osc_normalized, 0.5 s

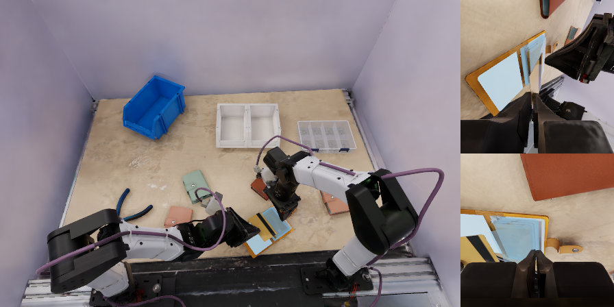R 192 -173 29, -9 12 -99, 50 -85 -15, 0. L 141 -74 59, 43 -69 -58, 31 -49 81, 2. Camera -90 3 864, 54 -2 -84, -5 -100 -1

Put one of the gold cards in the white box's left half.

[0.000, 0.000, 0.000, 0.000, 0.000, 0.000, 1.00, 0.264, 0.384, 0.416, 0.164, 0.131, 0.308, 1.00]
